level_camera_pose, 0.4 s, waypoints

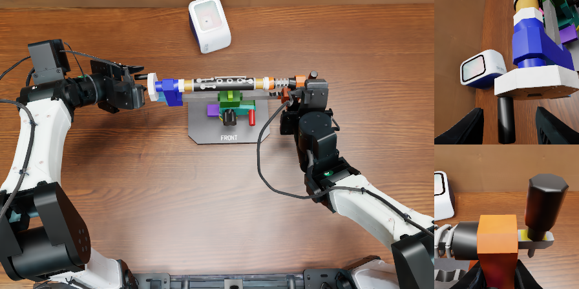R 180 744 363, -3 34 94, 100 0 3, 21. L -167 706 380, 71 50 49, 3 68 -73, 41. Camera 896, 0 95 31, 100 0 0
R545686341497534594600500503021 L458676345571550549503568427041

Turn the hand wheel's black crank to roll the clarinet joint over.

R545686341497534594600500503000 L458677346570551550503567426040
